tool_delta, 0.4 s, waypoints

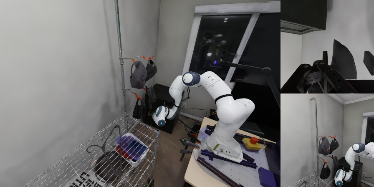R 146 870 1057, -13 37 92, -99 6 -16, 61. Camera 752, 0 51 86, 100 0 0

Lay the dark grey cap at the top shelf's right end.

R480507567511497504499
